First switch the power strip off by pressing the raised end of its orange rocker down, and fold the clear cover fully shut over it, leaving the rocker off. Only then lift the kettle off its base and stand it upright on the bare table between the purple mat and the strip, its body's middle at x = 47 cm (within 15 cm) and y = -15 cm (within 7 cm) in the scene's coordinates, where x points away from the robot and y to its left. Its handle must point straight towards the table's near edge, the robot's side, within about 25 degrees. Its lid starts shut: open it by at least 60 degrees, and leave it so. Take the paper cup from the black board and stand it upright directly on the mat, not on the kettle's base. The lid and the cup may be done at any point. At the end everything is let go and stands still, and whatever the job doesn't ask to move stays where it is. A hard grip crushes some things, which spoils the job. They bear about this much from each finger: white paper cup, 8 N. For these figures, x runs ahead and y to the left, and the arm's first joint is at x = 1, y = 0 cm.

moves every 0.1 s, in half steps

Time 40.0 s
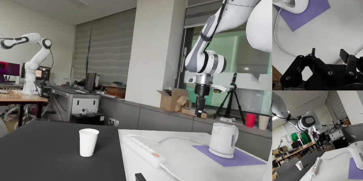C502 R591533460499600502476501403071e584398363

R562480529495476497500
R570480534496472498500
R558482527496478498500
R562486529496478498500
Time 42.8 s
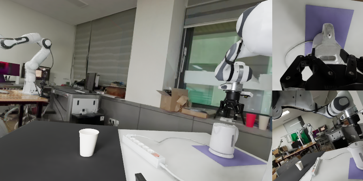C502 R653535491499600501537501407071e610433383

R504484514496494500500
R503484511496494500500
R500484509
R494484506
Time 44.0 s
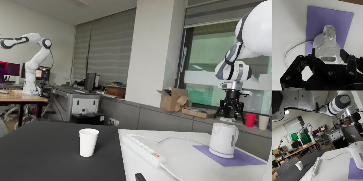C502 R654533493499600499540500408071e611437385

hold
hold
R502498496
R502498496
R502498496
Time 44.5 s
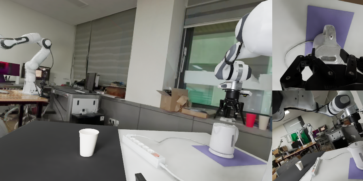C502 R654533493499600499540500408071e611437385

hold
hold
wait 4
R497502496
R511516497501506503500
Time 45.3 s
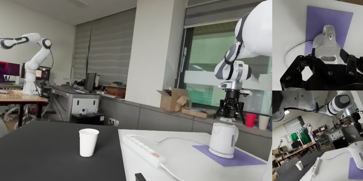C502 R654533492500600499539499408071e611437385

R523528495502510505500
R540548497503518511500
R552566501503522515500
R544582508504518518500
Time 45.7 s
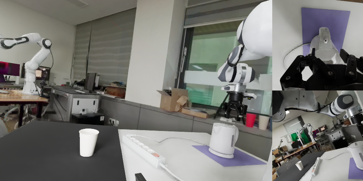C502 R659538489497600497532498405071e613440385

R534588516505514516500
R517568523505508512500
R503560527506504510500
R498552529506502510500
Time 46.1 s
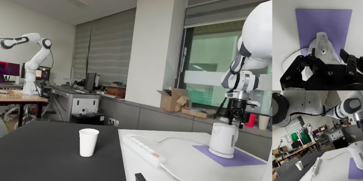C502 R662548488493600497528499404071e616449386

R497548526506502510500
R498538524507502508500
R499536522507500508500
R497532521507500508500e504566505
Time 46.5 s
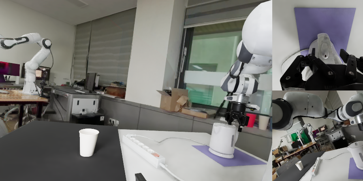C502 R662552489492600496527499404071e616455387

R497530521505500507500
R497530519505500507500
R497530519506500506500
R497532519506500506500
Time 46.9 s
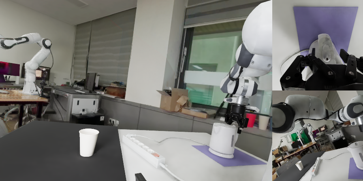C502 R661555489491600496527499404071e616459387

R498530517506500506500
R498524517506500506500
R499518515506500506500
R499512515506500506500
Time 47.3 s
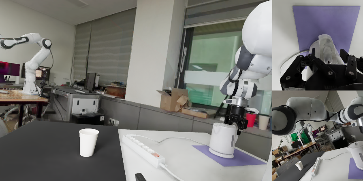C502 R661557490491600496527499404071e616461387

R499510515506500506500
R497510514506500506500
R497510514506500506500e503522499
R500508513507498504500
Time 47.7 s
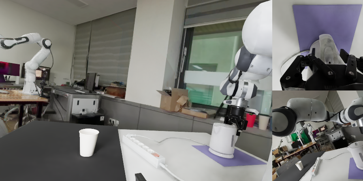C502 R661559490489599496527499404071e616463387

R502502513505498503500
R505494512506498501500
R506492510
R504492505
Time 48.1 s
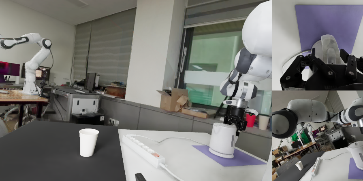C502 R661559491489599498527502404071e616465387

R504496502
hold
hold
hold
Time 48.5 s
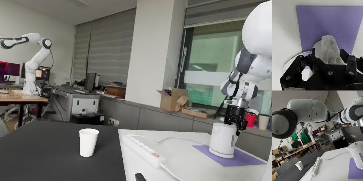C502 R661558492489599499527503404071e617465387

hold
hold
R498502495
R498500495
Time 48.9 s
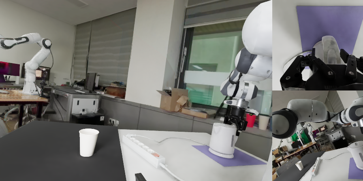C502 R661559492489599500527503404071e617464387

R500498496
R500494496
R501492498
R501494498
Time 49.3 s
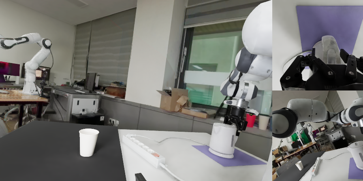C502 R661559492489599500527503404071e617464387

R499496497
hold
hold
hold
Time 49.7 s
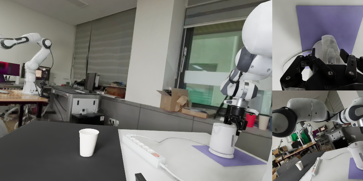C502 R661559492489599499528503404071e617463387

hold
hold
R503500499500500500460
R503500499500500500460
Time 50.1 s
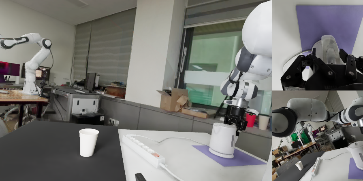C502 R661559491488599499527503404063e617463387

R502500501500500500460
R500500500500500500460
R500500500500500500460
R500500500500500500461
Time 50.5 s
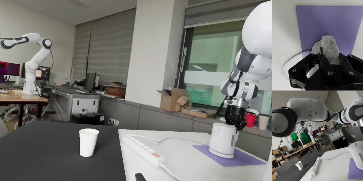C502 R661559491489599499527503404027e617463387

R500500500500500500471
R499502502500500500475
R499502502500500500475
R499502502500500500475
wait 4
R490492497
R481482494
R471470491500504500490
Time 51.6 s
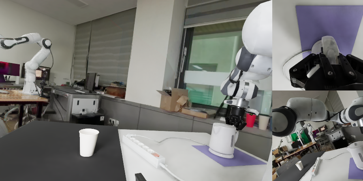C502 R661558491489599499528503404025e617461387

R464460487
R462444486502506501490
R462432486502506501490
R467412484502508501477
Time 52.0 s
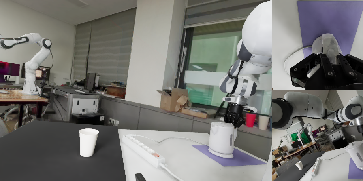C502 R656553491488599500527503404021e616451386

R475398484502508501479
R463406468502518501480
R445416454501530503480
R429440438503542504480
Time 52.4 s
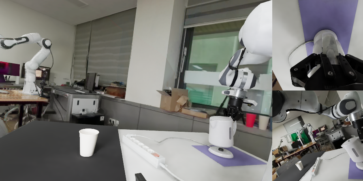C502 R652543489487599501520504402020e614439384

R418460425503548504490
R430472432501540503490
R427476426501542503490
R427474426503546504490
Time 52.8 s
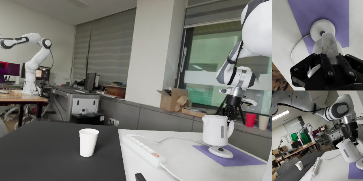C502 R642543481485599504500504400020e611425379

R442472439504538502490
R439470437504542500490
R435468435504546500490
R449468447504538500490
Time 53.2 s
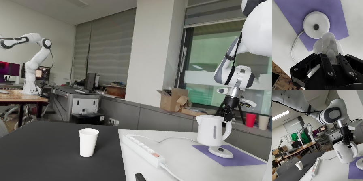C502 R633544474484598507481504402020e607416375

R442468443504542500490
R440470440504548500490
R453470452505538498490
R447470446504540500490
